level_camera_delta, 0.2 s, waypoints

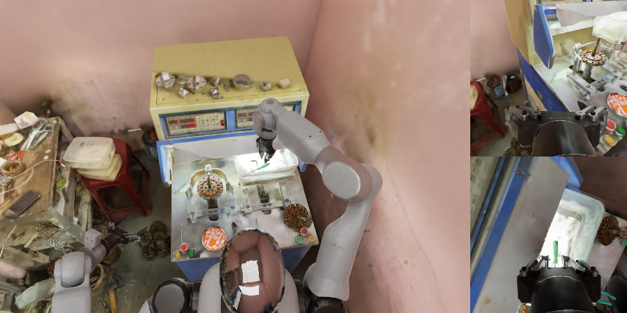R 116 970 633, 1 100 2, 51 1 -86, 28. L -402 1062 393, 34 60 72, 91 -2 -41, 101. Camera 1226, 0 83 56, 100 1 0

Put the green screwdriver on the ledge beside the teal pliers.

R499519498499500500499
